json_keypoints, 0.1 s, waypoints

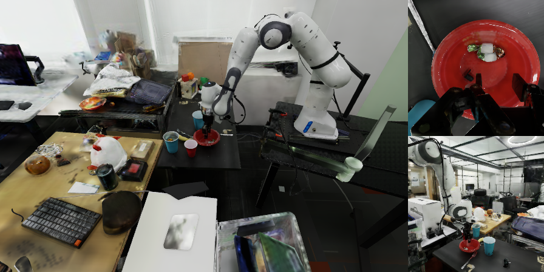R 552 106 87, 1 0 -100, 1 100 0, 43. Camera 201 1063 926, 28 -71 -64, -93 -37 0
{"arm": {"points": [551.4, 105.4, 207.1, 552.0, 74.3, 87.0, 552.8, 137.0, 87.2]}}

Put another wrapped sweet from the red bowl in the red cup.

{"arm": {"points": [546.2, 103.3, 197.1, 547.8, 72.2, 77.0, 547.7, 135.4, 77.2]}}
